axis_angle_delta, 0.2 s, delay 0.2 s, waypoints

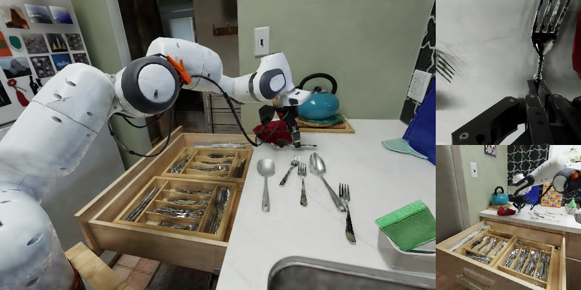R 780 -248 25, 14 -27 -95, 88 47 0, 9. Camera 6 -451 398, 72 55 -43, 57 -82 -8

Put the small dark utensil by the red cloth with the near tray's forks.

position: -0.2 0.0 3.3; rotation: -0.52 -0.82 -0.25 0.7; gripper: 0.0
